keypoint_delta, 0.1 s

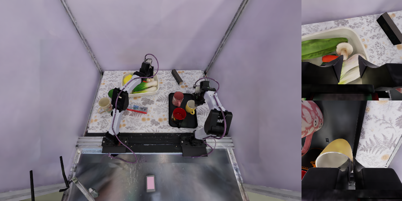R 364 861 461, 1 96 29, 100 -3 6, 6. L -14 812 753, 29 56 78, 96 -14 -26, 41. Camera 972, -1 86 51, 100 1 0

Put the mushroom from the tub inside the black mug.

R500499500503500502493501501 L493514494479529488488511490
